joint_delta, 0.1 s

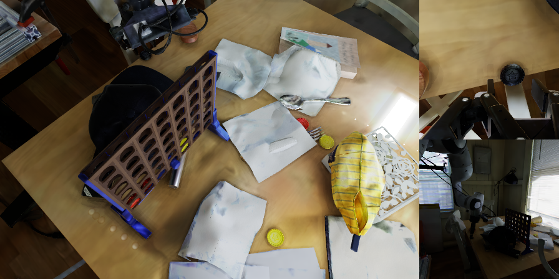R joints 25 30 17 -124 3 146 -123, 377 383 34, -19 7 -98, -32 -95 0, 49. Camera 838 71 548, -28 36 -89, 78 62 1

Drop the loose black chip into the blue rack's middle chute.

R500511495497496515499501
